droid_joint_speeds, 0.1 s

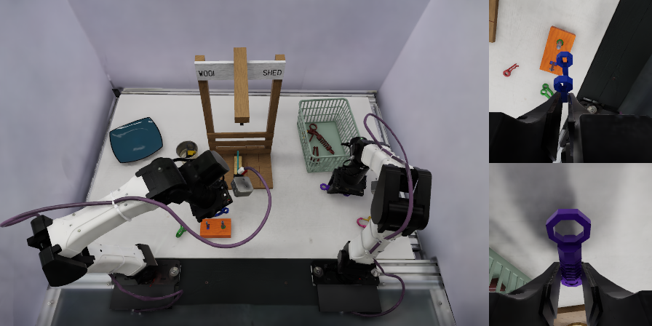R joints -8 98 58 -53 -1 97, 282 -306 32, -4 2 -100, -97 26 4, 21. L joints -58 71 76 -71 6 9, 118 93 219, 12 -40 -91, -94 -35 3, 6. Camera -165 14 956, 51 -1 -86, 0 -100 1

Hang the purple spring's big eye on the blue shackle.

[0.34, -0.35, -0.03, -0.11, -0.25, -0.67, 1.00, -0.02, 0.01, 0.01, -0.01, -0.05, -0.02, 1.00]
